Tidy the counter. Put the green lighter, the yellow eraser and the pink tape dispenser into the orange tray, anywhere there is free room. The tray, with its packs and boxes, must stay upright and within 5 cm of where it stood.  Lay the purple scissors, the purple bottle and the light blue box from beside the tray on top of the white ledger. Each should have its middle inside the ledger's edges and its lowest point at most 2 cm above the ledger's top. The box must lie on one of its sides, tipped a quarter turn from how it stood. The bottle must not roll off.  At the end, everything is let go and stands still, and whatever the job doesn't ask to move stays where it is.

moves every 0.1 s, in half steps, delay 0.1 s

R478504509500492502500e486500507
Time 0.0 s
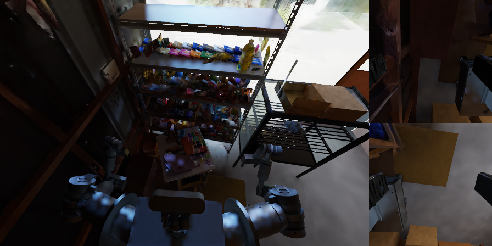C551 R634800372500600498600500495096e637782320 L368796389499600503600501493096e362783338

R420512529498468506500e449498525
R349514551497442510500e406492545
R291506562499422510500e373480559
R261490558502410506500e355466562
R260474546506406502500e355452556
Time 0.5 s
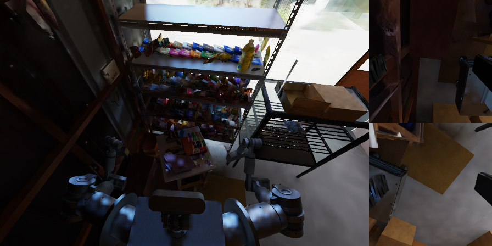C551 R603803381495600495593506535096e620781328 L368796389499600503600501493096e362783338

R285464530508414498500e371446548
R333464518510434493500e400450532
R404474508508460494500e441468517
R464488502502486498500e476488505
R494498502
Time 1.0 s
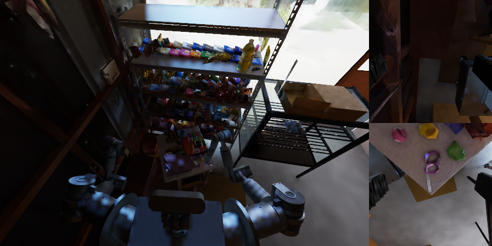C551 R554795389500600500549500587096e591769338 L368796389499600503600501493096e362783338

hold
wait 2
R500540504e503516480
R502614506500502500500e505544446
R506626498e504546438
R506560492e502522470
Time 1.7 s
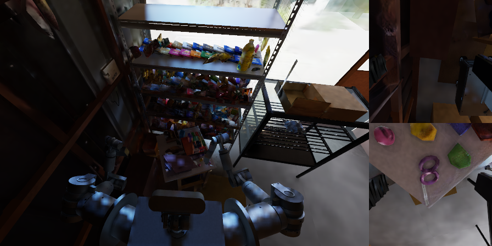C551 R554810391500600501550499587096e591773333 L368796389499600503600501493096e362783338

R502510494
hold
hold
hold
R500502500500502500487
R500506500500502500487
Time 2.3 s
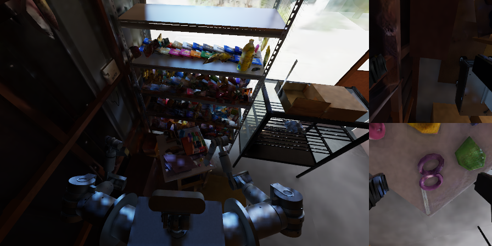C551 R554814390500600500550500587092e591776330 L368796389499600503600501493096e362783338

R500506500500500500485
R500506500500500500488
R500506500500500500486
R500506498500500500488
R500506500500502500485
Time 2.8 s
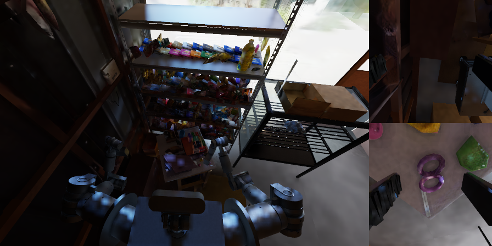C551 R554815390500600500550500587067e591776329 L368796389499600503600501493096e362783338

R500506500500502500488
R500512500500500500495
R500520500
R500520498
R500520498
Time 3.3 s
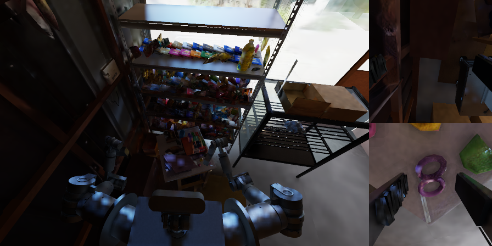C551 R554818390500600500550500586052e591777328 L368796389499600503600501493096e362783338

R500518500
R500514500
R500506500500500500460
R500502500500500500460
R500500500500500500464
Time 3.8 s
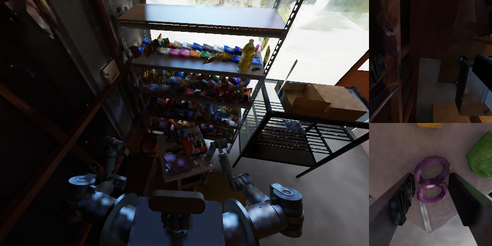C551 R554822390500600500550500586036e592778327 L368796389499600503600501493096e362783338

R500500500500500500464
R500500500500502500464
R494474500
R486448501
R458438506502496502490
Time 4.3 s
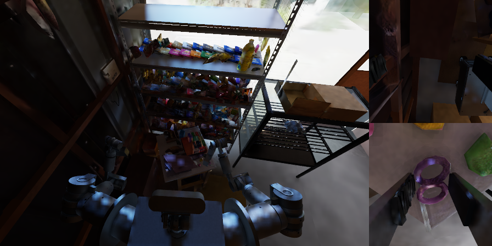C551 R553819390500600499551500586036e590776328 L368796389499600503600501493096e362783338

R436434510502492502490
R436442508500492500490
R442452507500494500490
R468474504
R492494500
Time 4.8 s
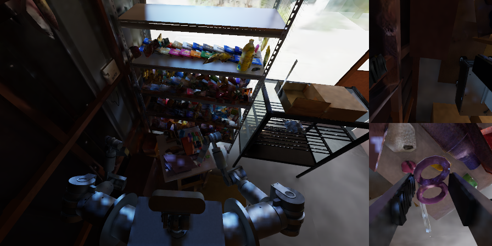C551 R540805391500600500546500589036e580768335 L368796389499600503600501493096e362783338

hold
hold
R494500504e496496502
R475500511e482484507
R451500519500502502490e469470512
R431500522e457458515
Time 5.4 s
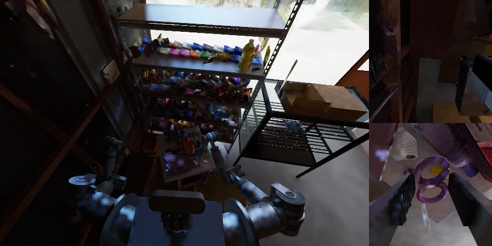C551 R535804393500600500546500589036e576764336 L368796389499600503600501493096e362783338

R417500521498502502490e447448515
R409500515e441440513
R406498507e443436511
R410498499500498498490e446436507
R417500493e450438505
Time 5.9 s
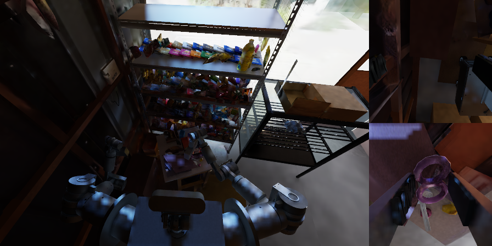C551 R514805398498600499547501588036e564752339 L368796389499600503600501493096e362783338

R431502486500496498490e460450500
R451500485e470462498
R471498490e482478497
R490500495e494492498
R498500500
